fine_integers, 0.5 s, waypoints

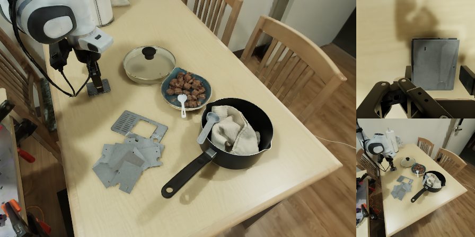R 366 253 25, 0 -1 -100, 2 100 -1, 67. Camera 372 -392 586, 27 55 -79, 92 -40 4
36557,25315,2473,-328,-31400,96,6729

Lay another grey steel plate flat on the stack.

36443,21172,5471,961,-31406,-159,8780
